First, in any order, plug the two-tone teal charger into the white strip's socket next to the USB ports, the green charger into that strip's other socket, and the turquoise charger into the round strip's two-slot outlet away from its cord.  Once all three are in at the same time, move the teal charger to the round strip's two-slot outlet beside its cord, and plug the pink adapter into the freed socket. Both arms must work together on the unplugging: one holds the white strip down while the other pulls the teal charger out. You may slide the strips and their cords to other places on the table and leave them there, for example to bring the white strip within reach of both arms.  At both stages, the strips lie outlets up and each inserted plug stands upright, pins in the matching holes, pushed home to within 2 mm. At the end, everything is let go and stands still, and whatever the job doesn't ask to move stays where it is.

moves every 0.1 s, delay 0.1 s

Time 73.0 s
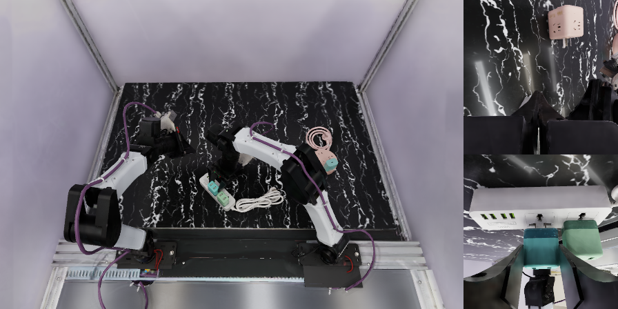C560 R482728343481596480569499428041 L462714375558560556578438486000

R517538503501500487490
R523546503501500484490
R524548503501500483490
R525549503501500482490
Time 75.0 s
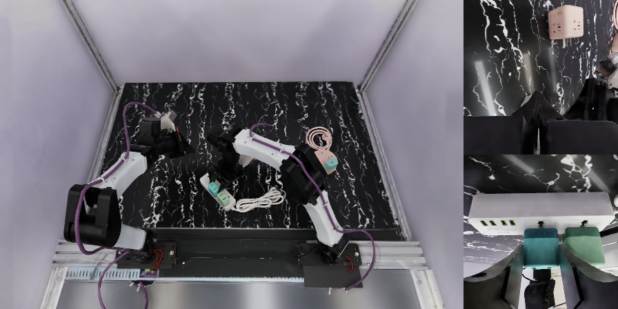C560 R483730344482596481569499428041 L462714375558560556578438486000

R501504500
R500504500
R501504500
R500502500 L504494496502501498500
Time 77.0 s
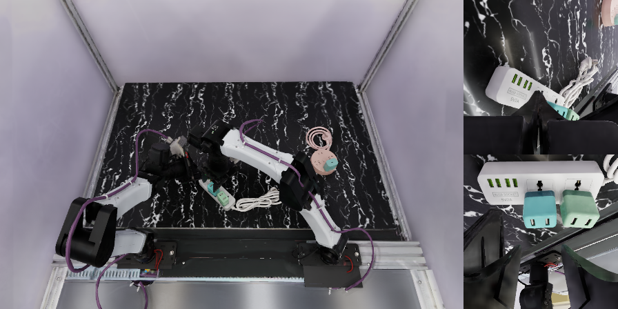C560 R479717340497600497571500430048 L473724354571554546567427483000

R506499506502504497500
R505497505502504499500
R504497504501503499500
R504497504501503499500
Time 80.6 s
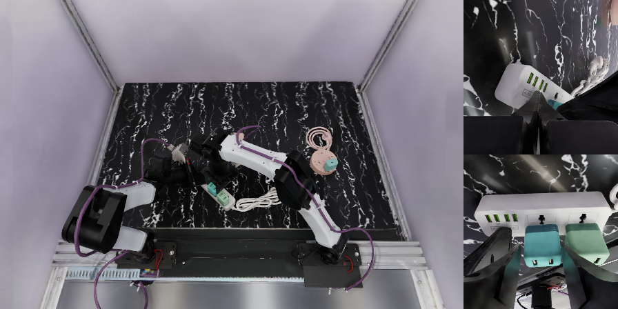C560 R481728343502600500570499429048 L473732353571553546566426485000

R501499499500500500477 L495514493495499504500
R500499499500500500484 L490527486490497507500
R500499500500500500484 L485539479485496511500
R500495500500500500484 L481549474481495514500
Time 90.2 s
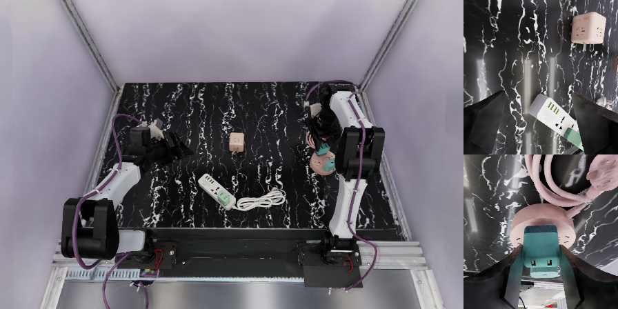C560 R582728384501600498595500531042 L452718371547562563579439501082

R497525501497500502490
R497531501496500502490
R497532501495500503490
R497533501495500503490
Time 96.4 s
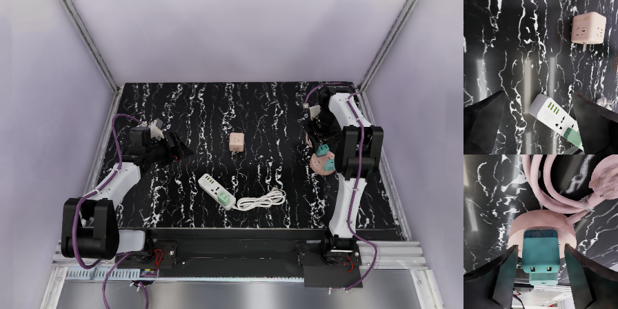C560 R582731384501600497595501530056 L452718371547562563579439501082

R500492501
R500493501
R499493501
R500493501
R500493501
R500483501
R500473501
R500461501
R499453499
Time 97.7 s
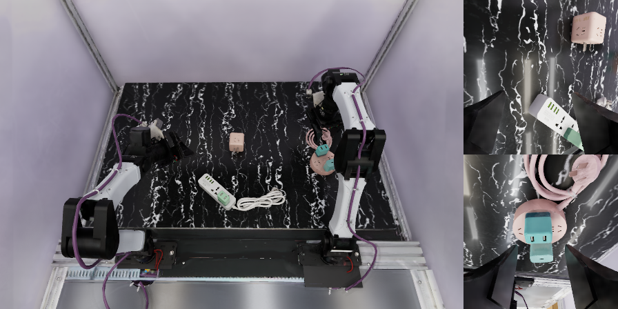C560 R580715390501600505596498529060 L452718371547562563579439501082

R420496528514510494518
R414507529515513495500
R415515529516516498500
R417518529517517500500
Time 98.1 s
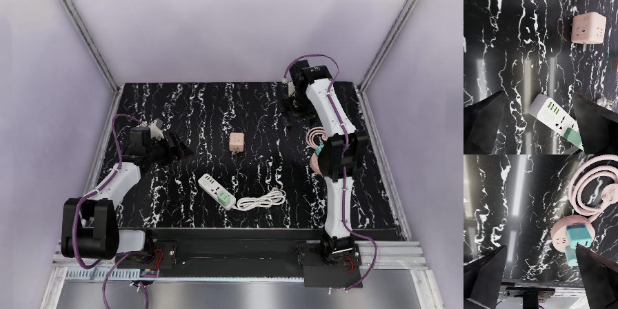C560 R554709396503598520596492526082 L452718371547562563579439501082

R416518526519518502500
R413515525521517504500
R413516518520517506500
R414517514519516508500
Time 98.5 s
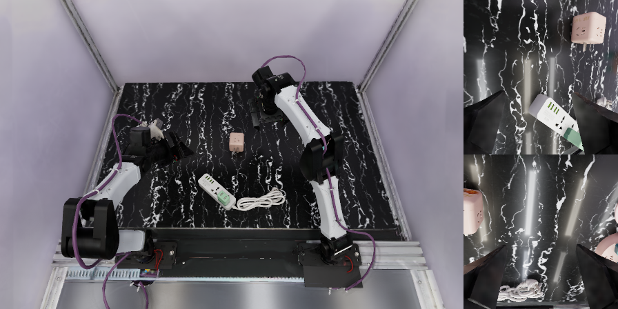C560 R528712399503594533599492515082 L452718371547562563579439501082

R427520510516515508500
R438521508514514507500
R459522507510512504500
R476526506506510501500
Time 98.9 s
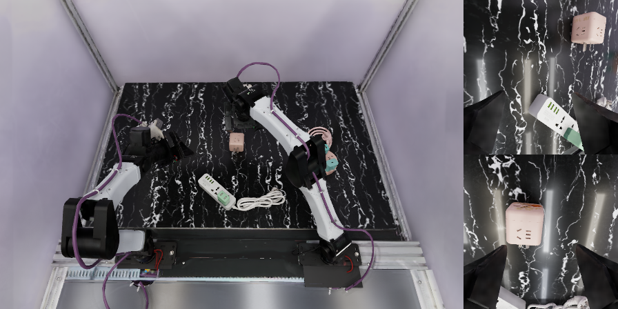C560 R505715398498589545600499506082 L452718371547562563579439501082

R489525506503508499500
R496524506502506497500
R499521506502505496500
R499519506502504496500
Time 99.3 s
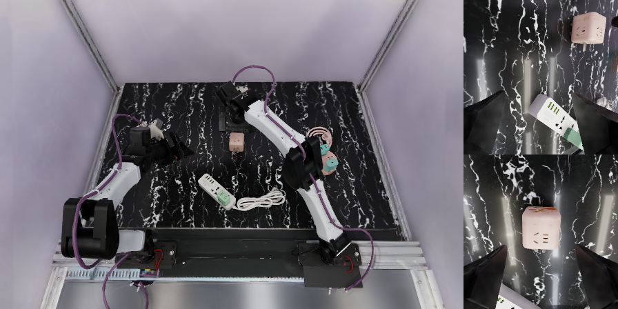C560 R501716398498588547600502500082 L452718371547562563579439501082

R499518505501503496500
R499518504501502496500
R499517503501502496500
R498510502
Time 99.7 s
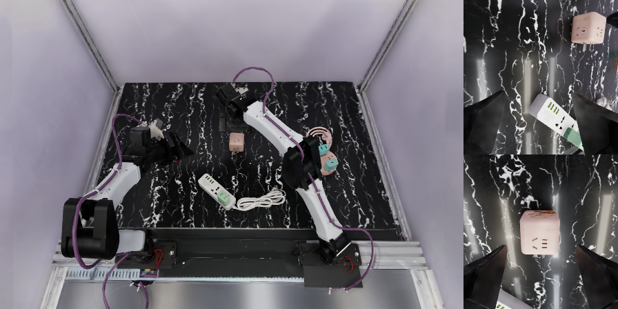C560 R501719399501588548600500498082 L452718371547562563579439501082

R499503501
R499498501
R501497501
R501498500
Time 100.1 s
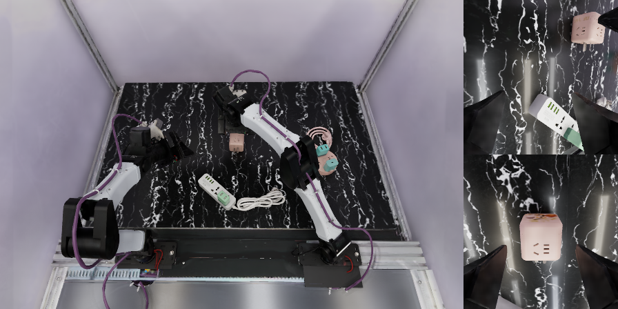C560 R501722399503587549600498497082 L452718371547562563579439501082

R501498499
R501498499
R501498500
R501498500
R501498500
R501498500
R501498500
R500506499499501501500
R500514498499503501500
R500523498499503501500
R498526499501503501500
R497521503502502502500
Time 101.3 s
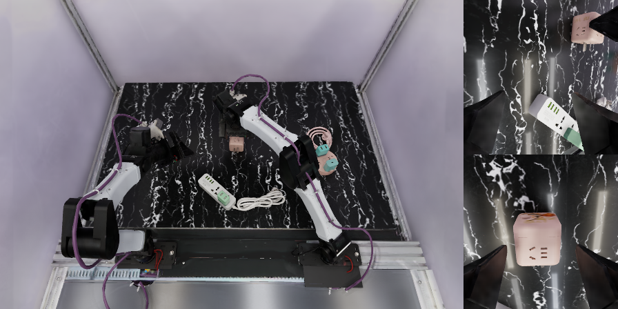C560 R502728398506589546600496496082 L452718371547562563579439501082

R495515506504502503500
R494506507505501504500
R495504506504501503500
R496499505504501502500
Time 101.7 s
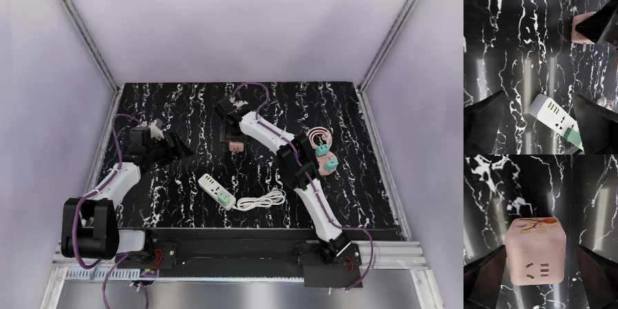C560 R502736397506589545600496495082 L452718371547562563579439501082

R495493506504501502500
R496493504503500502500
R498493503
R498493502
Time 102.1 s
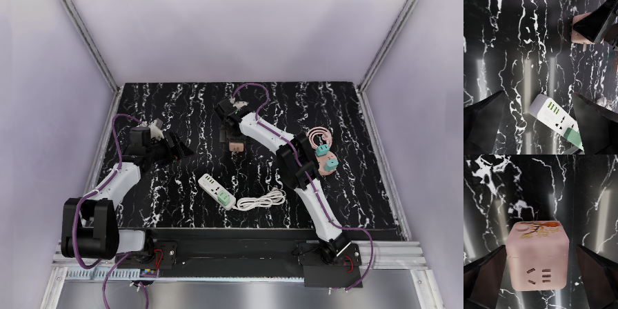C560 R501736398505588547600497494082 L452718371547562563579439501082

R498494502
R498494501
R499494501
R499495500
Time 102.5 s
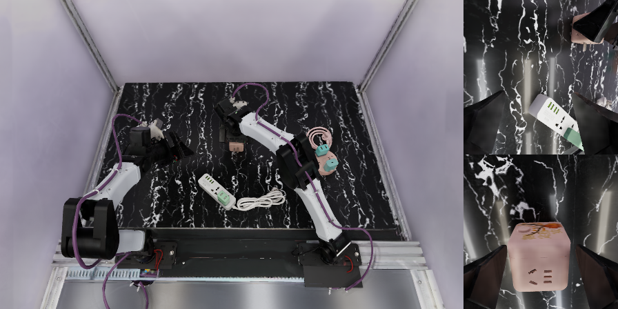C560 R501736398505588547600498494082 L452718371547562563579439501082

R499495500
R499495500
R499495500
R499496500
R500498500
hold
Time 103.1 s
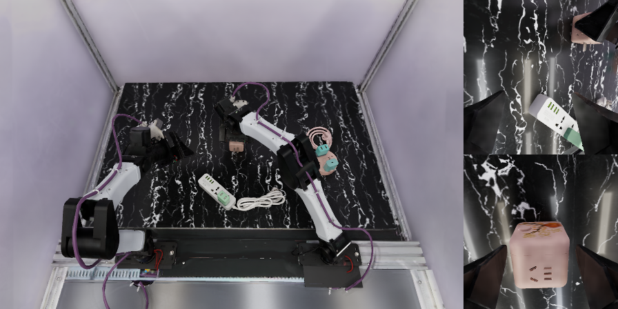C560 R501735399504588548600498494082 L452718371547562563579439501082

hold
hold
R500501500500500500460
R500501500500500500460
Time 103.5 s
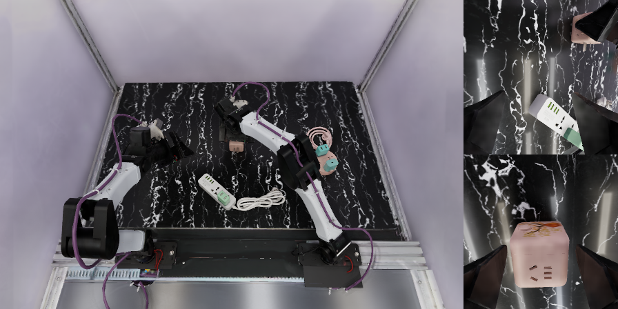C560 R501735399504588548600498494077 L452718371547562563579439501082

R500501500500500500471
R500501500500500500485
R500490499500500500485
R500479499499499500485
R500471495496490498490
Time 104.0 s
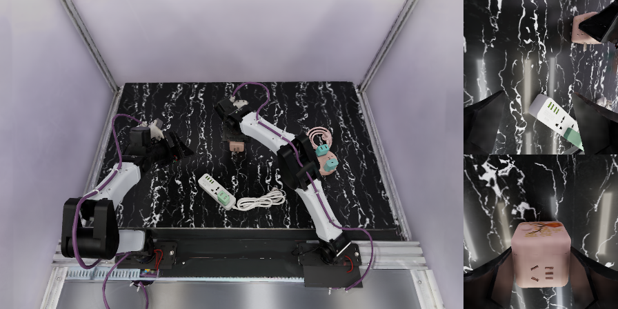C560 R501735399504588548600498494057 L452718371547562563579439501082

R500464492494480497490
R500471487490464496490
R502482480486452495490
R502489478486443496490
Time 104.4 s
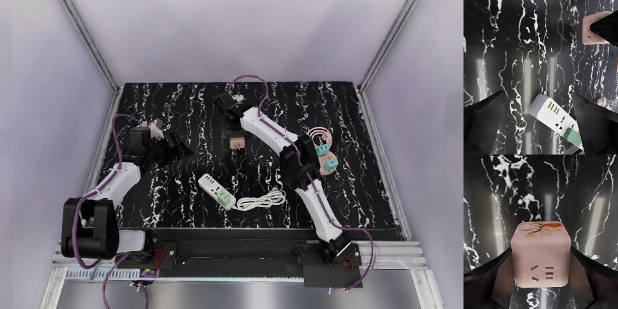C560 R500727397499589545599495512057 L452718371547562563579439501082

R500490480487438499490
R497490486492435504490
R494492488495433507490
R490496490498433511490
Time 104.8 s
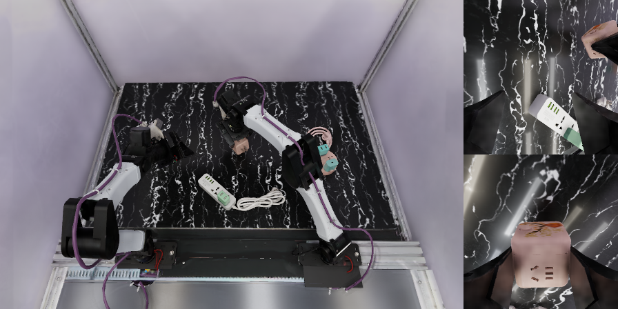C560 R500727392483594528578495562057 L452718371547562563579439501082

R486499492501433513490
R484503494504439515490
R482504497506445517490
R485507495504458516490
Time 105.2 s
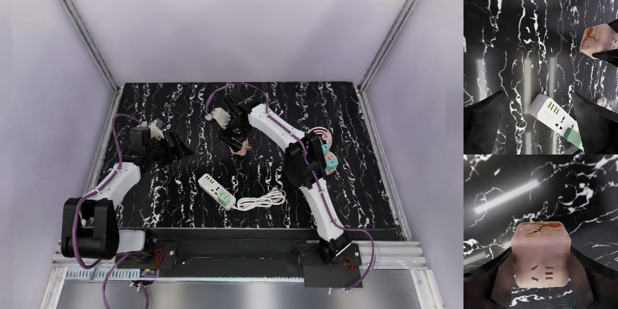C560 R499730389465593511532501595058 L452718371547562563579439501082

R488507494502469514490
R490506496500480512490
R491504498500488510490
R491500500499493509490
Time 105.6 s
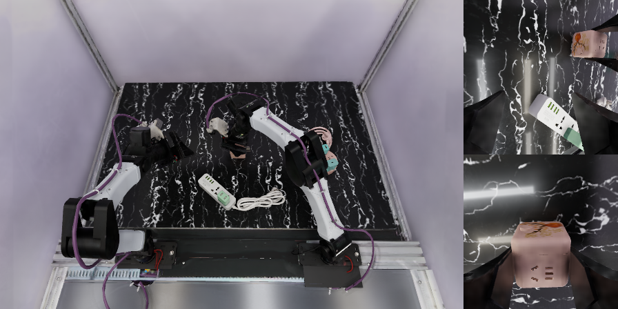C560 R497734387458591502504500600057 L452718371547562563579439501082

R493499499498495508490
R493499499497496507490
R494499498497497507490
R495499498497497507490
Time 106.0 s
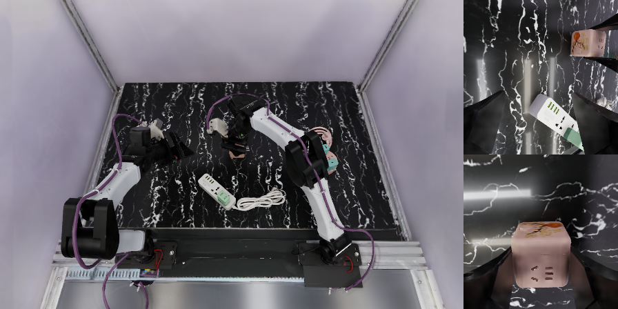C560 R497735387456590502501498600057 L452718371547562563579439501082

R495499498496498506490
R496499498497498506490
R496499498497498504490
R496500498498499503490
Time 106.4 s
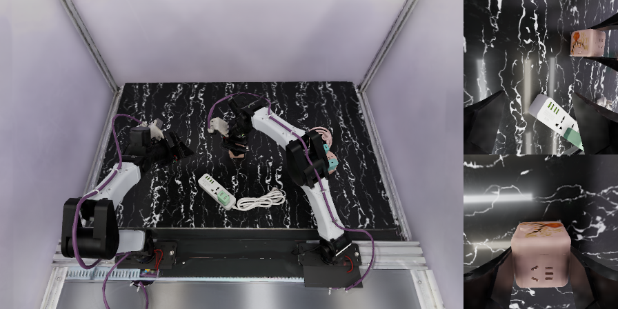C560 R496734387453588500500500600057 L452718371547562563579439501082

R497500498
hold
hold
hold
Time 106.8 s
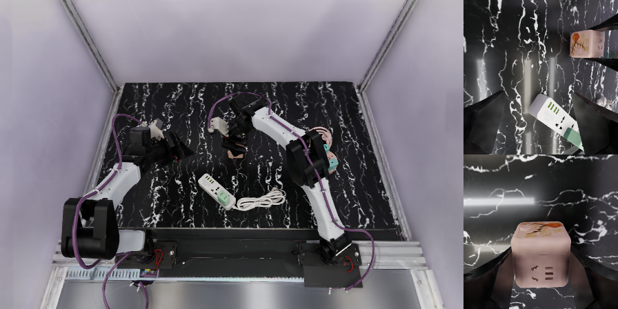C560 R495734387451587498499501600057 L452718371547562563579439501082

hold
R500501501500500499521
R500501501500500499521
R500501501500500499518
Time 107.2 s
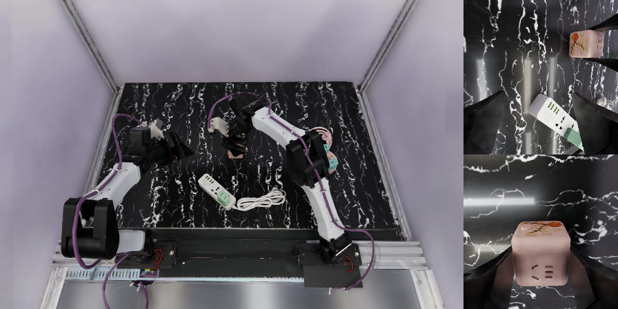C560 R495734387450587499499501600067 L452718371547562563579439501082

hold
R501503499
R502504499
R502504498
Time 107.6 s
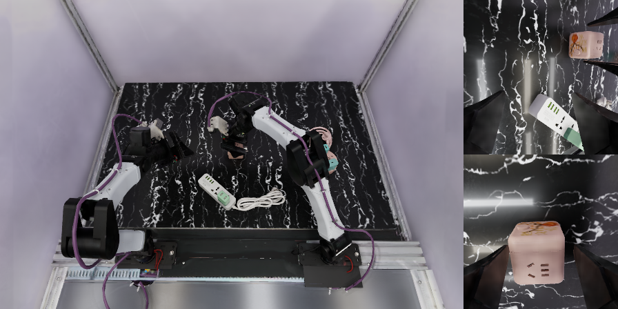C560 R495733387450587499499500600077 L452718371547562563579439501082

R502504498
R502504499
R502494499
R501484500
R501471500 L506491505503506500500
R501464499 L512482510507512501500
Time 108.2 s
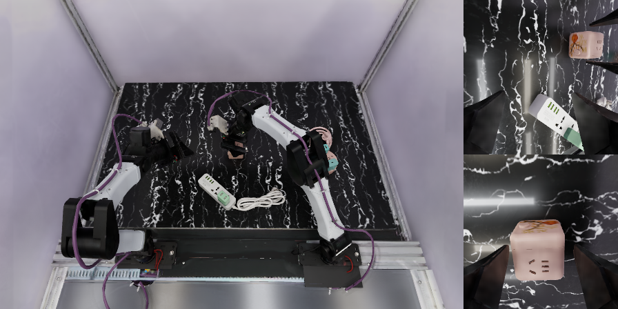C560 R495730388450587499499501600077 L452718371547562563579439501082

R507456498499502499500 L528474520516525502500
R513451496498503498500 L542468527525538503500
R528451503498509498500 L555473529532548503500
R542453512499515498500 L559477529537553503500
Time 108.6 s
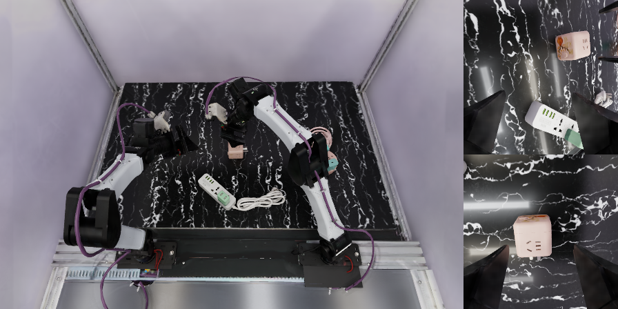C560 R494714390448585503499496600077 L459713377558557558578441479082

R560469527500524498500 L562482526543554501500
R570479540502530499500 L563483524546555498500
R567494536502530499500 L564488518549553495500
R560499528502527499500 L564492514549552492500
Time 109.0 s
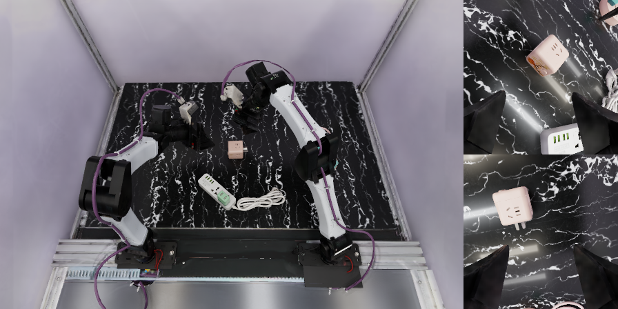C560 R510707398450586512520498598077 L476713386582542539556457429082

R540502513502519499500 L558499506546546490500
R524502505502513499500 L552502502541541489500
R510497501503507499500 L538505496530531491500
R504492502504504500500 L528505494521523492500
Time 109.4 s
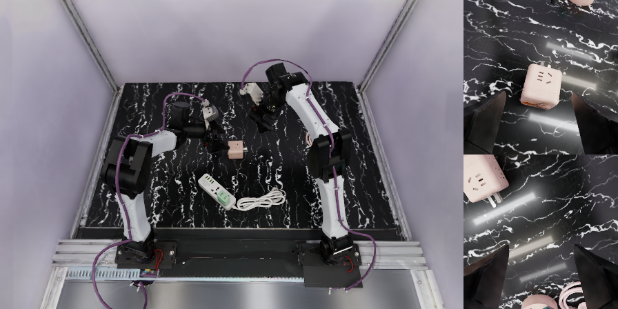C560 R524712402456588516538502593077 L493718388596526513518485403082

R502486505506503500500 L517499494514515494500
R502485504506503500500 L510494496509510495500
R502486503505503500500 L506491498507507497500
R502486503505502500500 L504491499505505497500
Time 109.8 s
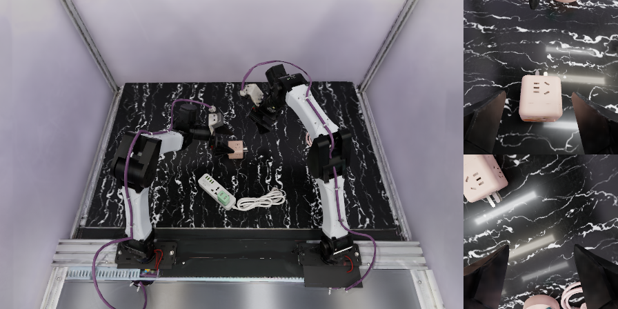C560 R525713402456588517539502592077 L497721387597522504505495400082

R502487503505502501500 L504493498503504498500
R501490502504501501500 L503494497502504498500
R501496501 L503495497502504498500
L502496498501503499500
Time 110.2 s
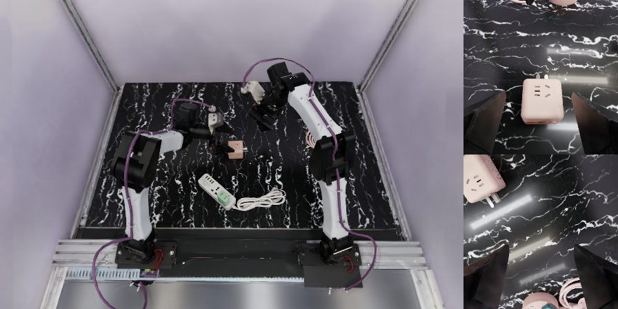C560 R525709402456587522541497591077 L498720387598520502503499400082

R500505500 L502499498
R500505499 L501501498
R500504499 L500503498
R500503500 L499503499
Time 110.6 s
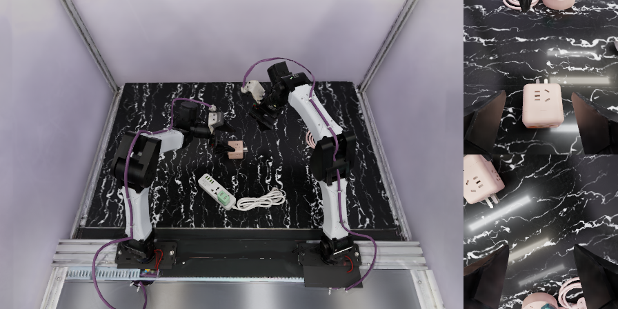C560 R525709402456587523541497591077 L499718387598519500500501400082

R500503500 L499503500
R500503500 L499502500
R500503500 L499502501
R499503499
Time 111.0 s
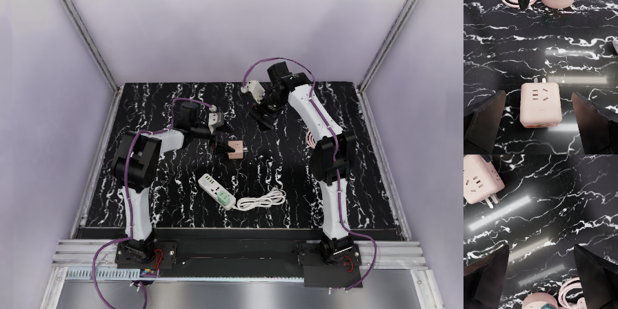C560 R525709402456587523541497591077 L499719386598520500500499400082

R499503499
R500503500
R500503500
R500503500
R499503500 L499505500500498500500
R500503500 L499511498500496500500
R500503500 L499522498500496500500
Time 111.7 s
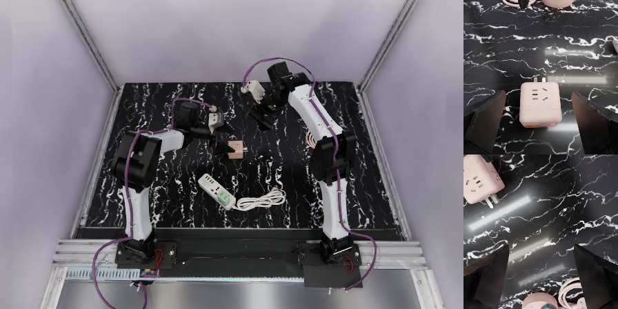C560 R525709402456587523541497591077 L499719387598519500500500400082

R500503500 L499533498499495500500
R500502500 L500536500499496501500
R500502500 L500533501500496501500
R500502500 L500523501501497500500
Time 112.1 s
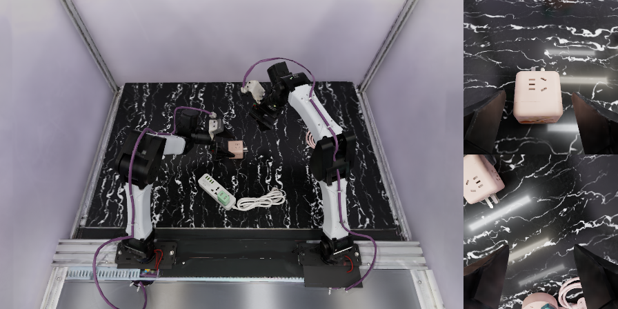C560 R525709402456587523541497591077 L498728386598519501501498400082

L500515501501497500500
L500509501
L500506500
L500504499
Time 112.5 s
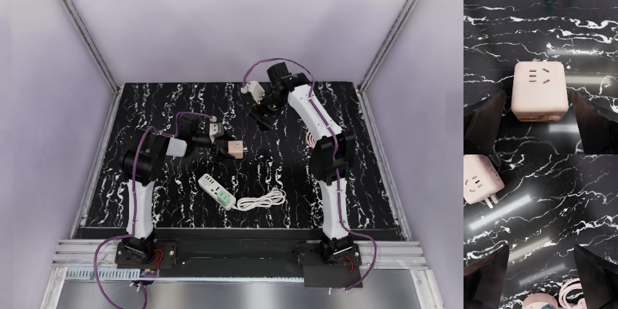C560 R525709402456587522541497591077 L499732386598519502502500400082

L499505499
L499505498498497501500
L499506498498497501500
L499505498
